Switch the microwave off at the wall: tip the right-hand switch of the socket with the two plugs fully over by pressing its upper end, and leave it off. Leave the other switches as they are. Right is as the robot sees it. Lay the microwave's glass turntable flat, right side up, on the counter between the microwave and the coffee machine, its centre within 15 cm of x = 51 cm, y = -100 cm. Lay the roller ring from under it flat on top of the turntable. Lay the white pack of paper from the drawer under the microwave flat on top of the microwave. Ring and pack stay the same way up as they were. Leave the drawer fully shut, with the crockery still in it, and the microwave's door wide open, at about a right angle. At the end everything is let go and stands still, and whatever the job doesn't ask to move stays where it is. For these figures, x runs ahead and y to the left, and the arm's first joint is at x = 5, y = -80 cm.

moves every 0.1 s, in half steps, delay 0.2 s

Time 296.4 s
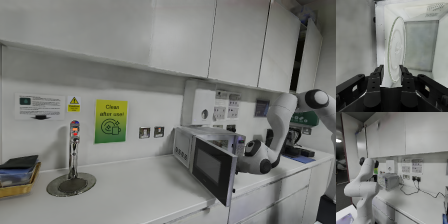C505 R594602507465534587487406532029e693493479

R490518519507500502500
R481530541515500505500
R476538551518500508500
R476532545515500507500
R480508537508500504500
R481502535
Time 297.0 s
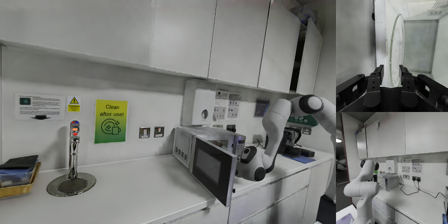C505 R591608515464525590490403523029e688500480

R488494530
R489492528
R494486517
R494482513503500501500
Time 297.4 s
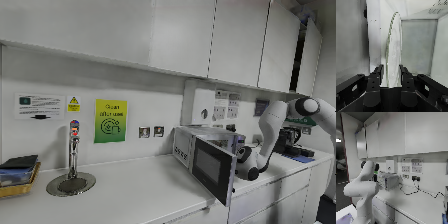C505 R588608522464522591491403521029e687503482

R494480519508500504500
R491482527512500504500
R488488532510500505500
R487492528508500504500
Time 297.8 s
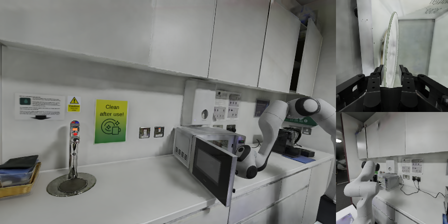C505 R586605526464519591492402518029e687503482

R486488531505500502500
R485488533
R485492535
R487494535
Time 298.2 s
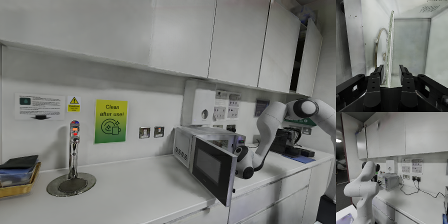C505 R584604531463515592494401514029e686505483

R492496520503500501471
R496496508503500501471
R498494501503500501474
R498492501501500502484
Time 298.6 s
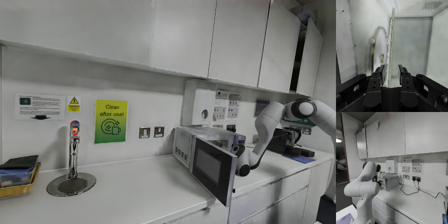C505 R582604536463515592494401514021e686507485

R497488503503500501492
R497486503503500501492
R499490503503500501492
R499490503
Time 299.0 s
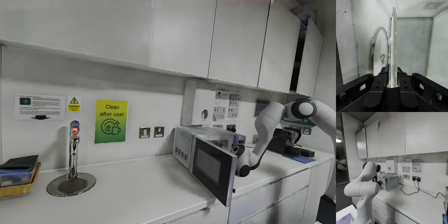C505 R582604536463515592494401514008e686507485

R501492502
R500496500
hold
R501488497503500501491
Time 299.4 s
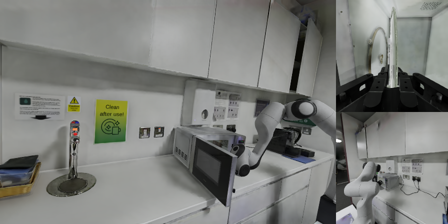C505 R582603536463514592495401513008e686506485

R504476492507500502491
R506468483513500506491
R510474475517500506491
R508494480510500503491
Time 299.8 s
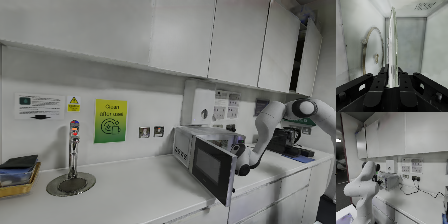C505 R582601536463511592495401510009e687506484

R504506492
R499506504
R501502504
R501506497
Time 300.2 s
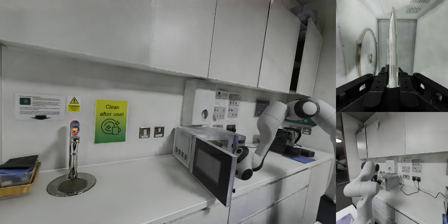C505 R583597533463503593499400503009e686505481

R501506496
hold
hold
hold
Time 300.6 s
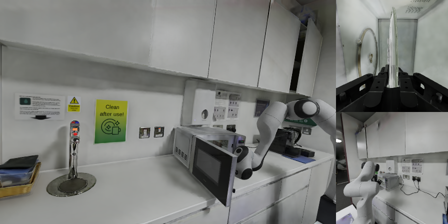C505 R583597533463504593498400503009e686505481

hold
R511500472
R522498445
R523496447
R524492449
R525494452
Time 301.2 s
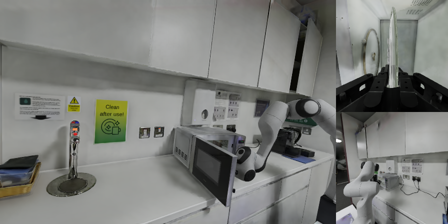C505 R585598526463504593498400504009e686504480

R525496457
R524494444
R523494447
R523496458
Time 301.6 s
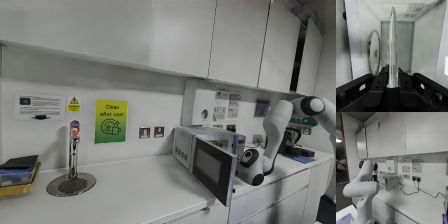C505 R590597516463504593498400504009e687501475

R524494449
R525494446
R522496456
R525494451
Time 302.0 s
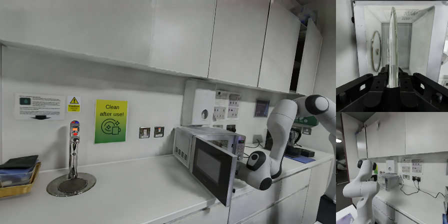C505 R594596506463504593498400504009e688499472

R526494450
R525494451
R528494443503502501491
R529494447503506501491
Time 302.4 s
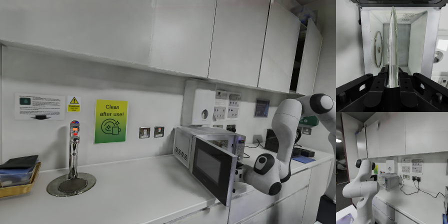C505 R598596495463505593498400504009e688498468

R534496443501506502491
R543496442501510502491e503498461
R552494451500514500491e505496462
R556494460502516499491
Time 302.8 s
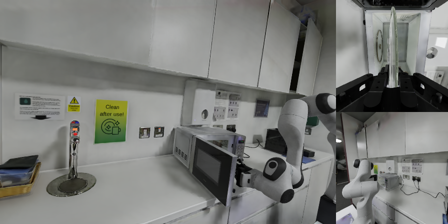C505 R604595483466504594498400504009e688498462

R557492464503516501491
R566494470503520501491
R570496470500522500491
R543498478500512500491
